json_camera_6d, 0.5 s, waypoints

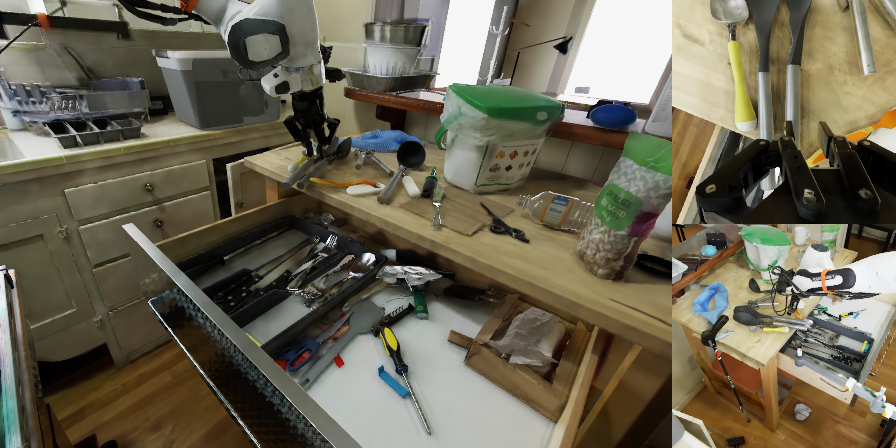R -48 -178 832, 10 71 69, 93 17 -31, 31. Camera 310, 5 -88 -47
{"arm": {"position": [-0.048, -0.178, 0.832], "rotation": [0.343, -0.678, 0.650, 0.934, 0.172, -0.313], "gripper": 0.031}}

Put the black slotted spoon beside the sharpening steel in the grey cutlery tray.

{"arm": {"position": [-0.040, -0.194, 0.866], "rotation": [0.383, -0.690, 0.614, 0.920, 0.223, -0.323], "gripper": 0.031}}
